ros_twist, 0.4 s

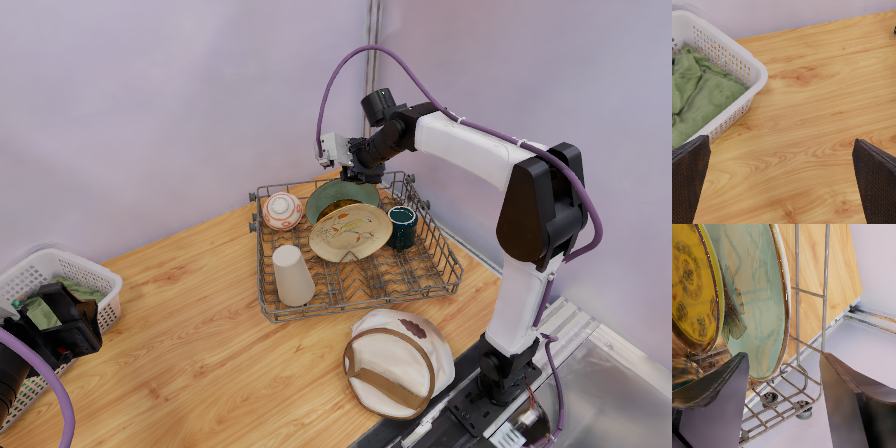R 477 -329 227, 68 16 -72, 72 -36 60, 42. L 359 251 305, 94 -29 -16, -29 -96 1, 84. Camera -47 89 684, 60 -41 -68, -57 -82 0

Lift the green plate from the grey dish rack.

right_twist: {linear: {x: 0.000, y: 0.000, z: 0.000}, angular: {x: 0.00, y: 0.00, z: 0.00}}
right_gripper: {position: 0.043}
left_twist: {linear: {x: 0.000, y: 0.000, z: 0.000}, angular: {x: 0.00, y: 0.00, z: 0.00}}
left_gripper: {position: 0.084}
